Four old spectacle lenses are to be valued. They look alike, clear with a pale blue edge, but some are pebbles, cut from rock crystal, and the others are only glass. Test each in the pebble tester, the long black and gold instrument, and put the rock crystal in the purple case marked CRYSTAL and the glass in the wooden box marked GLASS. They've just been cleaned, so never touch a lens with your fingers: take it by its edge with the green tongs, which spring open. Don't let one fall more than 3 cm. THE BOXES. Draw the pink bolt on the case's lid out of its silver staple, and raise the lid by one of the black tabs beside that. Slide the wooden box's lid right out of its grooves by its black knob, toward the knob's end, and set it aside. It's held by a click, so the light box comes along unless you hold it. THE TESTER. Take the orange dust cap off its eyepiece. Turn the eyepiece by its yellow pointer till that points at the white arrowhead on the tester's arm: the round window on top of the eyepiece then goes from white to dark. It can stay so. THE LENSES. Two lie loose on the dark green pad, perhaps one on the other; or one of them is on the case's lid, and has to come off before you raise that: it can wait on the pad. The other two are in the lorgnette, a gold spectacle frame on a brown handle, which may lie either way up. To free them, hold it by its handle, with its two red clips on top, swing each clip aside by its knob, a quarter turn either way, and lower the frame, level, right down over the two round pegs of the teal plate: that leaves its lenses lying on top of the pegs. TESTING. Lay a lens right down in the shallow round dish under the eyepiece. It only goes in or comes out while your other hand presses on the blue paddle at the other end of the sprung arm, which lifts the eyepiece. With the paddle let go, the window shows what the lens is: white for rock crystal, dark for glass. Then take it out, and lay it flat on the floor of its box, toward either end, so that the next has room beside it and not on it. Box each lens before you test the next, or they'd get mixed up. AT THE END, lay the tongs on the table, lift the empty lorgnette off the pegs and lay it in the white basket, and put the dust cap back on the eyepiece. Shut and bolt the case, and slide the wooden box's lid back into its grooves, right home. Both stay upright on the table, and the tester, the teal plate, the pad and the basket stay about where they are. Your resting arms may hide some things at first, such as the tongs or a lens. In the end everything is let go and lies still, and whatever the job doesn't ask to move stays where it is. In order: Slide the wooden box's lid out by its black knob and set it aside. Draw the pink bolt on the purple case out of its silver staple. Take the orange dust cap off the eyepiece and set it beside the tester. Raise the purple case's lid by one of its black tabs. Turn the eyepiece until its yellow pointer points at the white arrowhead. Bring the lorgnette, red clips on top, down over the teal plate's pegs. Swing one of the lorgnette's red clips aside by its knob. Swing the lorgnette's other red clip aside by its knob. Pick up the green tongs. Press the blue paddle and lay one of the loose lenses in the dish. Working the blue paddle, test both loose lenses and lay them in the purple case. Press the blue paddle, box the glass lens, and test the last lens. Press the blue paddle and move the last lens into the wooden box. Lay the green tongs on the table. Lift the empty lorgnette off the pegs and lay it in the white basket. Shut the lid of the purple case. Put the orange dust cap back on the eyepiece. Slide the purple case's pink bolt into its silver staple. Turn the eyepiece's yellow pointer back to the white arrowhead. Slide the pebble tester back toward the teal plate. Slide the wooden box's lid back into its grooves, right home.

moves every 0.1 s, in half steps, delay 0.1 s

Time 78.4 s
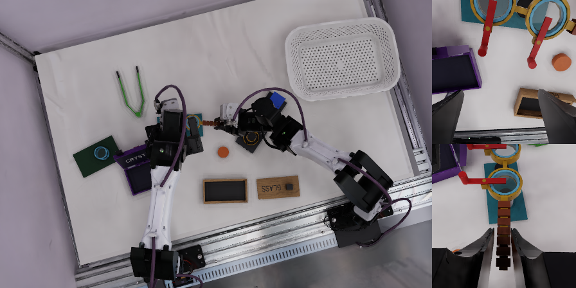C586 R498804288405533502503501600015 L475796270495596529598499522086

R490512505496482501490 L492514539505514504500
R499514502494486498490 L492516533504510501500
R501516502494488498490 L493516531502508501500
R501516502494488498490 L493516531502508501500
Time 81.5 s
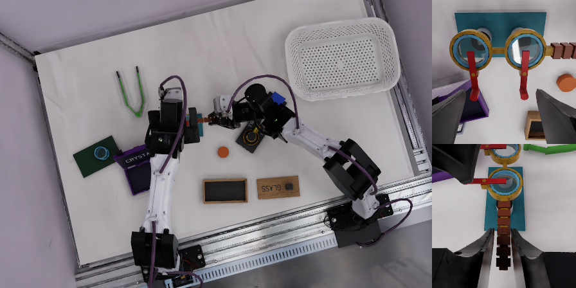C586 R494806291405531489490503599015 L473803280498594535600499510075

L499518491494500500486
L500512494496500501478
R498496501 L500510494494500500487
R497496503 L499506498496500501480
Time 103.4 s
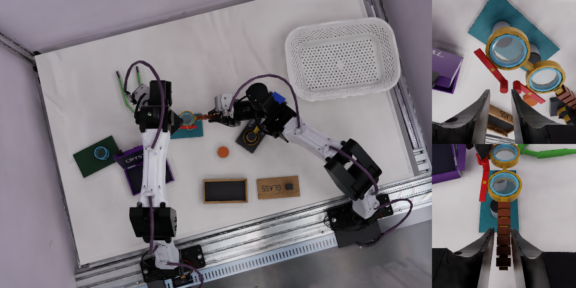C586 R494804292405529490490501599015 L469802284491599513571497570023

R504512501 L500498492
R505512510499506496490 L496500486494500498500
R505510512499506496490 L494500486494500498500
R503510511501506496490 L493500488
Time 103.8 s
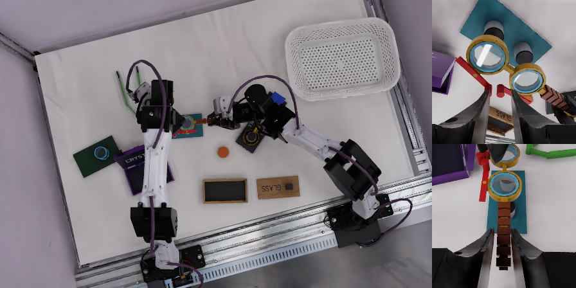C586 R494805290405530488488503599015 L470802284492599514572496570023

R503508511 L495500490
R501506511 L497500491
R500504508 L496500493
R500504506 L497498497
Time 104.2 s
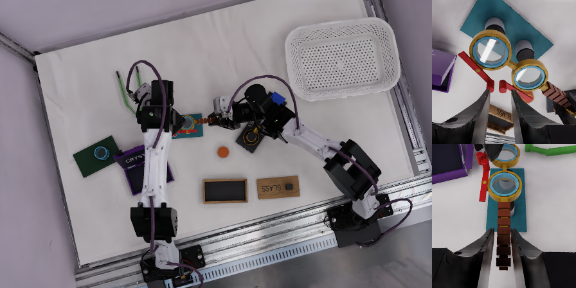C586 R494806291405531489490503599015 L470802283493599512572497570023

R499502504 L496500499
L496498499
hold
hold
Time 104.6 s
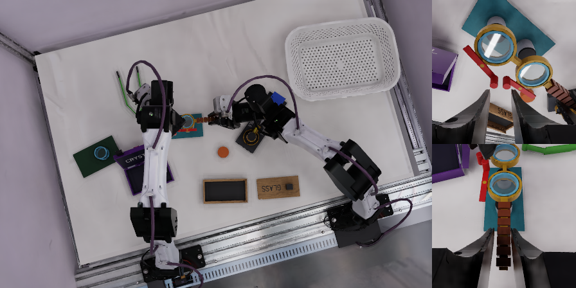C586 R494806291405531491491502600015 L470802283493599512572497570023

hold
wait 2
R502514499502498507490 L495480503502502501505
R505524497505498512490 L490460505504504501505
R506536495506498514490 L478456518512508502510
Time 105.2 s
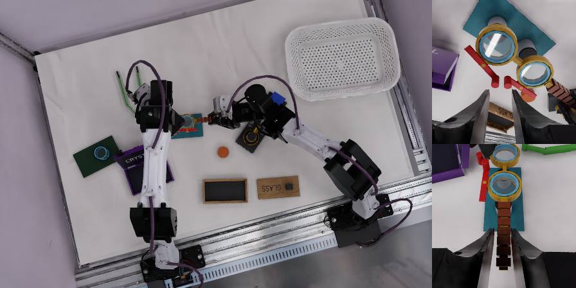C586 R494805292405530491491501600015 L470801283492599512572497569026

R511548493504498514490 L469466526518512503507
R508548494501498509490 L453482536527520506516
R507540496498498506490 L442482551537524509512
R505530497498498506490 L436484566546528512519
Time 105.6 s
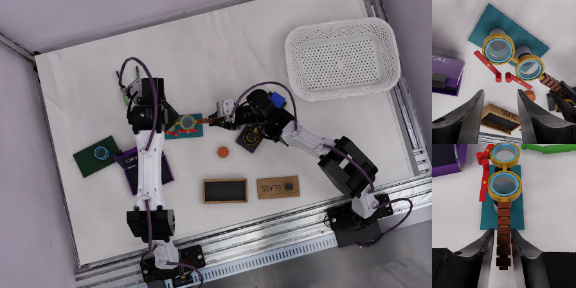C586 R494811291404526492491498600015 L463798287492598521577493564045

R506528495 L430478577552528516511
R508528494 L450472568546524514508
R511528493494496500490 L451478571547524517511
R511524493494496498490 L450486575549524519511
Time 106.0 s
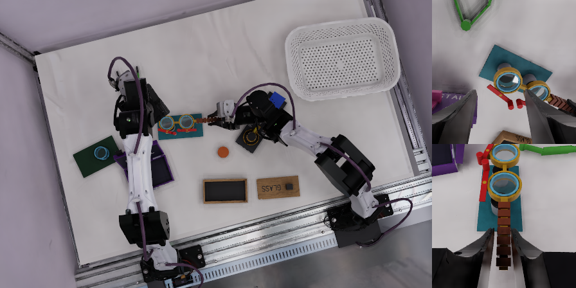C586 R494812292403524493491496600015 L454799294489593535583488555057

R511520493494496498490 L456488562543520517508
R511520493494498498490 L447494570544520522515
R511520493494498498490 L446496575547520525514
R510520495 L454496569545518524510
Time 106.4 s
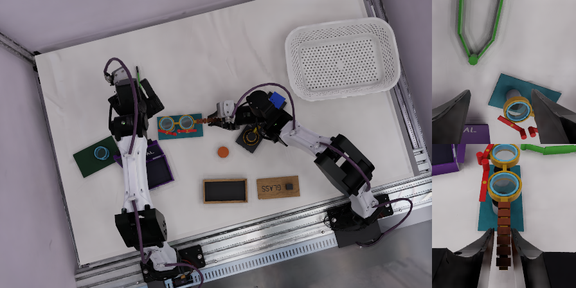C586 R494812291403524491490497599015 L446804302486586549589488545079

R509518497 L454506568545518524500
R506510500 L453508571546518527500
R503500503 L456512570544518526500
R499494502 L460516563540516525500
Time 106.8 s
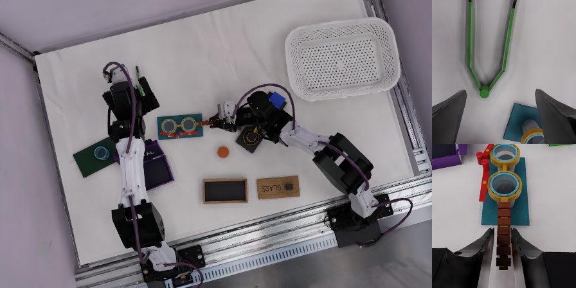C586 R495815290404525490490499599015 L439811307483577561593492536079

R499494502 L468516557537512522500
R498494501 L477524549530510518500
R500496500 L484528539525510514500
L488522534521508513500
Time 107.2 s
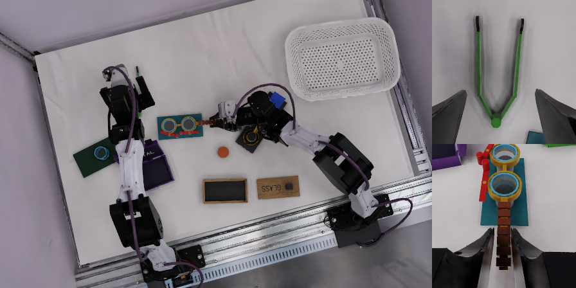C586 R495815291404525491490499599015 L435815313480568570595497531079

L490512526518506510500
L491508522517504507500
L492508520517504507500
L493514517515504507500
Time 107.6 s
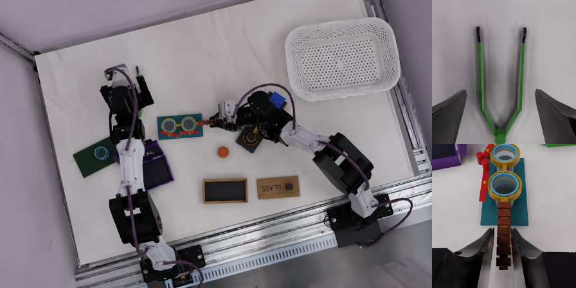C586 R495815291404525491490499599015 L433816315479564574596499529079

L493522515513504506500
L496522513511504505500
L498514512511504504500
L499508510510504503500
